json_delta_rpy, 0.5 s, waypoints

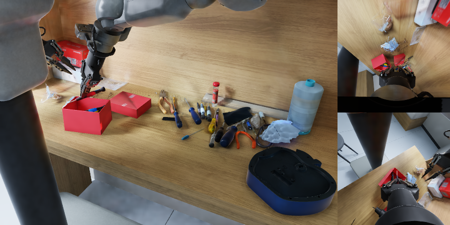R 224 -24 112, -8 45 -89, 57 75 33, 9. L 297 80 149, 23 -73 -64, 93 -4 38, 20. Camera -392 -636 541, 77 38 -51, 44 -90 0

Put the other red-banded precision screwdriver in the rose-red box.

{"right": {"position": {"x": -5.0, "y": -0.4, "z": -37.4}, "rotation": {"roll": 3.0, "pitch": 3.4, "yaw": -1.3}, "grip": 0.00}, "left": {"position": {"x": -0.1, "y": 0.0, "z": -0.1}, "grip": 0.23}}
